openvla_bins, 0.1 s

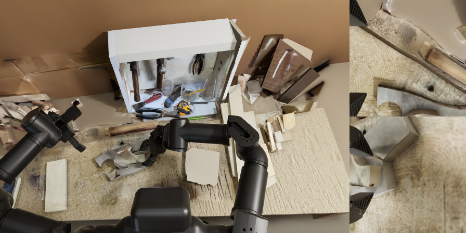R -152 196 1216, -52 50 69, 21 86 -47, 66. L -454 120 1188, 10 40 91, 68 65 -35, 108. Camera 1223, 1 -48 -88

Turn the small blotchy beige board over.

128 129 129 128 128 128 157 128 128 128 128 128 128 255
